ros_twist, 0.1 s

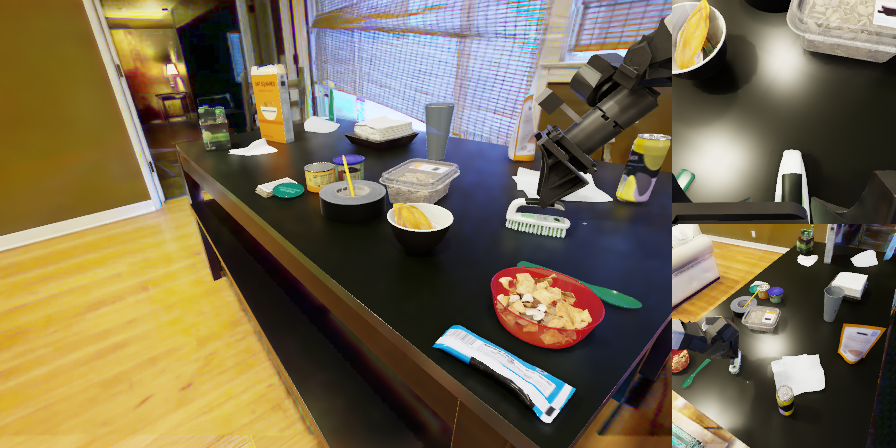R 366 -122 75, 56 32 -76, 45 -89 -4, 52. Camera 157 510 324, 72 -53 -45, -61 -79 -6

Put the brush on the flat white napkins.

twist: {linear: {x: 0.004, y: 0.003, z: -0.030}, angular: {x: 0.00, y: 0.03, z: -0.03}}
gripper: {position: 0.052}
